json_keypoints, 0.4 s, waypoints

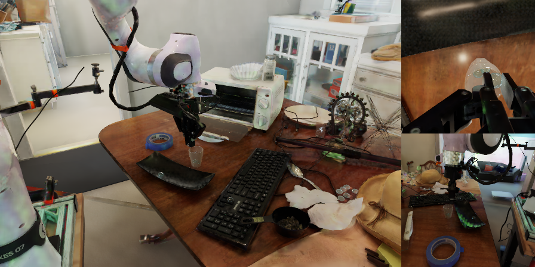R 455 273 98, 2 1 -100, -41 91 0, 17. Camera 226 -481 542, 30 84 -46, 94 -34 -1
{"arm": {"points": [452.7, 271.5, 218.3, 462.7, 256.3, 98.2, 447.6, 289.8, 98.4]}}

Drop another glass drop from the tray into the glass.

{"arm": {"points": [475.5, 273.9, 211.7, 479.3, 264.7, 91.7, 470.8, 282.8, 91.7]}}
